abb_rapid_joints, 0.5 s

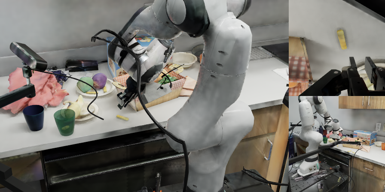R joints 10 -8 10 -154 71 167 -80, 464 143 280, 38 35 -86, -57 82 8, 20. Camera -766 389 1016, 84 -23 -49, -26 -97 0
MoveAbsJ [10.3,-7.8,9.5,-153.6,71.1,167.1,-80.1], vmax, fine, tool0;
g_MoveTo 20.1;

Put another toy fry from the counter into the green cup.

MoveAbsJ [11.3,-5.8,7.3,-152.4,90.2,169.2,-106.5], vmax, fine, tool0;
g_MoveTo 20.8;
